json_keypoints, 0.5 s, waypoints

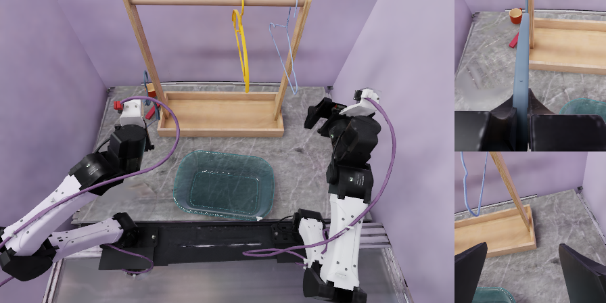R 253 -331 393, 99 -10 -11, -13 -97 -22, 87. L 252 211 324, 96 8 -28, 7 -100 -5, 6. Camera -195 -33 940, 51 -2 -86, -3 -100 1
{"right": {"points": [134.8, -318.9, 406.5, 260.2, -279.4, 405.5, 246.7, -383.0, 381.4]}, "left": {"points": [137.5, 201.6, 357.9, 253.2, 198.2, 323.8, 251.5, 223.9, 325.0]}}

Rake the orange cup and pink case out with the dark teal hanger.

{"right": {"points": [134.8, -318.9, 406.5, 260.2, -279.4, 405.7, 246.7, -383.0, 381.6]}, "left": {"points": [119.7, 162.9, 376.7, 239.5, 153.0, 369.3, 239.6, 173.0, 370.1]}}
